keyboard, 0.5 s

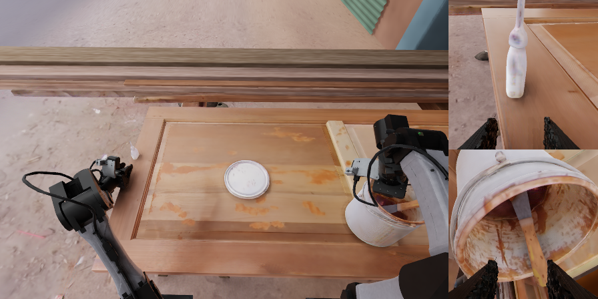R 458 564 343, 47 88 11, 44 -34 83, 39. L -401 779 578, 30 24 92, 95 -6 -29, 36. Camera 809, 0 76 65, 100 0 0

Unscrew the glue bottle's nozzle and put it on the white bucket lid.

R> f1 L> f2
